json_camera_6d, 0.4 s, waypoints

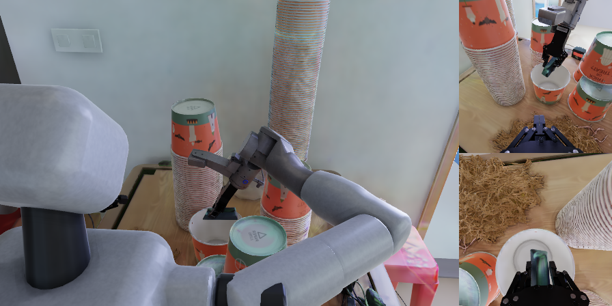R -44 165 966, -45 67 59, 25 -54 81, 29. L -273 121 875, 82 17 55, 43 46 -78, 0. Camera 810, 1 -87 -50
{"right": {"position": [-0.044, 0.165, 0.966], "rotation": [-0.859, -0.507, -0.072, 0.250, -0.538, 0.805], "gripper": 0.029}, "left": {"position": [-0.273, 0.121, 0.875], "rotation": [0.381, -0.872, -0.308, 0.427, 0.461, -0.778], "gripper": 0.000}}

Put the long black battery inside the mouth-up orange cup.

{"right": {"position": [-0.051, 0.243, 1.008], "rotation": [-0.882, -0.455, -0.118, 0.172, -0.546, 0.820], "gripper": 0.014}, "left": {"position": [-0.273, 0.121, 0.875], "rotation": [0.382, -0.871, -0.308, 0.426, 0.462, -0.778], "gripper": 0.000}}
